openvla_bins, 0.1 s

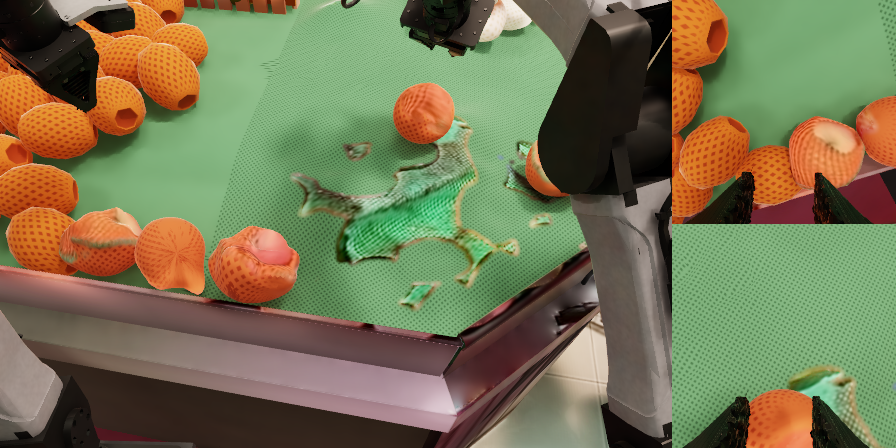R 155 -256 680, 20 10 97, 89 40 -22, 33. L -299 -149 552, 2 47 88, 78 54 -30, 32. Camera 559, -3 -61 -79

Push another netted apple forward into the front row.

130 127 129 128 129 130 86 128 128 128 128 128 128 86
